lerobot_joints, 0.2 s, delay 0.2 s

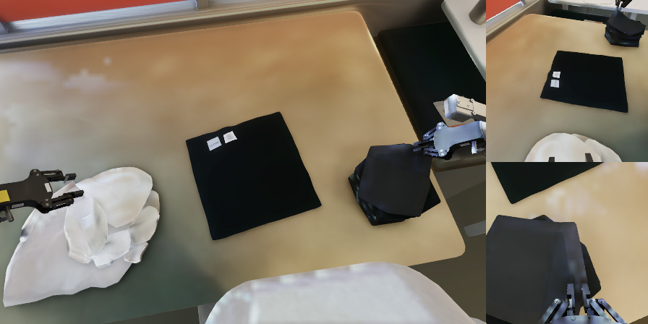R joints 52 87 -70 -75 39 -4 70, 379 -437 141, 21 53 -82, 93 -36 0, 9. L joints -35 91 50 -83 -56 -4 -71, 389 373 225, 29 -73 -62, -93 -37 0, 38. Camera 116 58 840, 39 -7 -92, -17 -98 0
{"right_j1.pos": 52.4, "right_j2.pos": 87.1, "right_j3.pos": -70.3, "right_j4.pos": -75.1, "right_j5.pos": 39.3, "right_j6.pos": -3.9, "right_j7.pos": 70.1, "right_grip.pos": 13, "left_j1.pos": -34.6, "left_j2.pos": 91.0, "left_j3.pos": 49.7, "left_j4.pos": -83.4, "left_j5.pos": -55.9, "left_j6.pos": -3.8, "left_j7.pos": -71.3, "left_grip.pos": 55}

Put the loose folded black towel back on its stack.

{"right_j1.pos": 51.6, "right_j2.pos": 84.0, "right_j3.pos": -71.1, "right_j4.pos": -71.9, "right_j5.pos": 38.0, "right_j6.pos": -5.0, "right_j7.pos": 69.0, "right_grip.pos": 0, "left_j1.pos": -34.6, "left_j2.pos": 91.0, "left_j3.pos": 49.7, "left_j4.pos": -83.4, "left_j5.pos": -55.9, "left_j6.pos": -3.8, "left_j7.pos": -71.3, "left_grip.pos": 55}
